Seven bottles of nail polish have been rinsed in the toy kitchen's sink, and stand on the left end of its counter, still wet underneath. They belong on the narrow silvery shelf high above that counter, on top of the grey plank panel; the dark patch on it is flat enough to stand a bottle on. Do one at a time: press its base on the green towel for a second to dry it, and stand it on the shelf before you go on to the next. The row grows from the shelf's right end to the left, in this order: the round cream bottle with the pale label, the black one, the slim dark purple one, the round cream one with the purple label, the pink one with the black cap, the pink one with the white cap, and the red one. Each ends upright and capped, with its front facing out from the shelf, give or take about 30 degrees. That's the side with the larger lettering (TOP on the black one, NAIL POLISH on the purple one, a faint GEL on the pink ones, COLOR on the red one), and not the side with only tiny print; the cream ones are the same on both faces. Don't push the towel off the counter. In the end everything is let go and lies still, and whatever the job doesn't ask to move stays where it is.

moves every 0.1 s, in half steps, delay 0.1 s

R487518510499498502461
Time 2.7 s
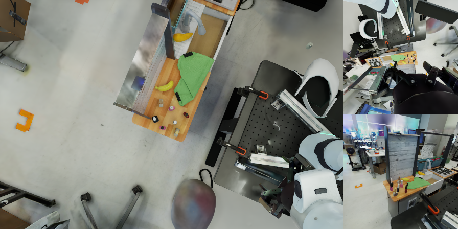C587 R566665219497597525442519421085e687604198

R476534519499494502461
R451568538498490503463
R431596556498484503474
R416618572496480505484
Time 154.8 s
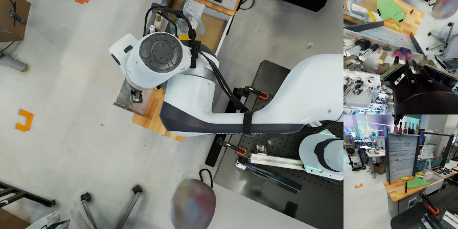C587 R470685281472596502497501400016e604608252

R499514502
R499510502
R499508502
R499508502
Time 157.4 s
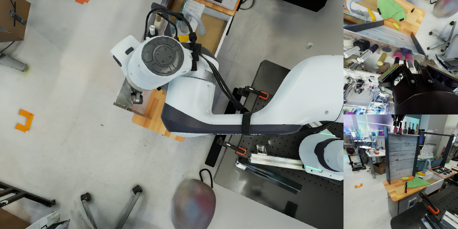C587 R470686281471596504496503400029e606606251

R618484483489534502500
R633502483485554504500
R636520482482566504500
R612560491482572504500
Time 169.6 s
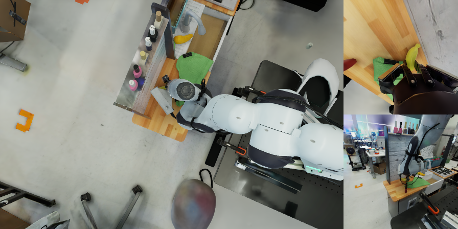C587 R495812300480596521442471576026e570667247

hold
hold
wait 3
R497500500500500500515
R497500500500500500515
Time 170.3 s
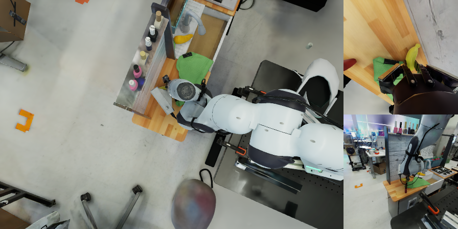C587 R495812300480596521442471576026e570667247

R497500500500500500515
R497500500500500500507
hold
hold
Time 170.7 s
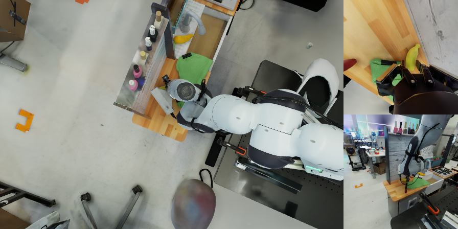C587 R495812300480596521442471576040e570667247

hold
hold
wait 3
R506482495500496500500
R514466488
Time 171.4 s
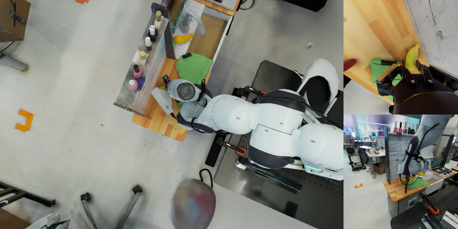C587 R495811300480596521442471576040e570666247

R522450484500492500500
R530438477500488500500
R537424468500480493500
R544414458500474487500
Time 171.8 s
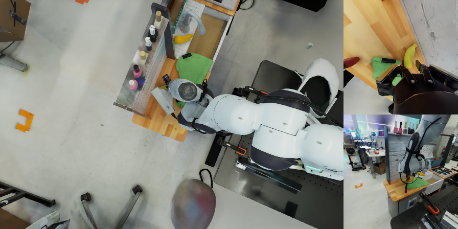C587 R496805300479595522441470575040e571659246

R556388442501466476500
R567368430502458467500
R580380403502450457500
R591402378503444452500
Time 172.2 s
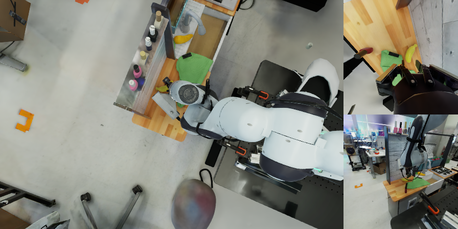C587 R500790292486597521426476563040e573645239

R593450367504448455500
R590490370503452460500
R581514393504458465500
R569524414504464471500
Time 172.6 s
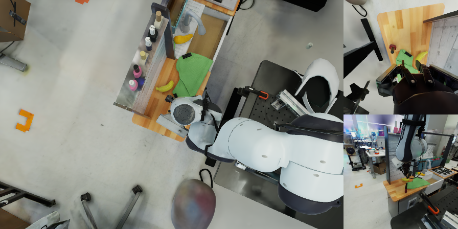C587 R510785271501598521411491545040e576634227

R554516445504472478500
R542510464502478484500
R528504486501484488500
R518500499500488493500
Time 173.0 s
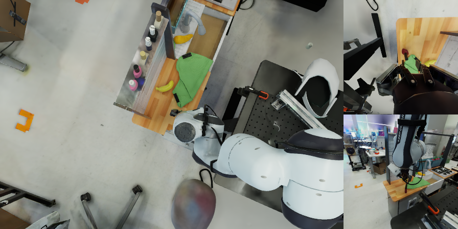C587 R516788262507597522407498536040e576633220

R512496507500490493500
R510496507499490494500
R509496504499490494500
R508496503499492494500
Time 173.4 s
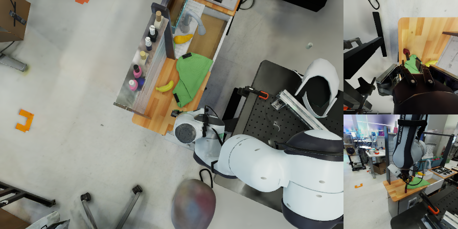C587 R517788263507597523406499535040e576633220

R506496502500494497500
R504496501
R503496500
R503496500
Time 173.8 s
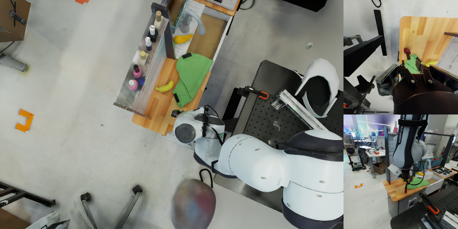C587 R517788263508597523405500533040e576633220

hold
hold
hold
hold
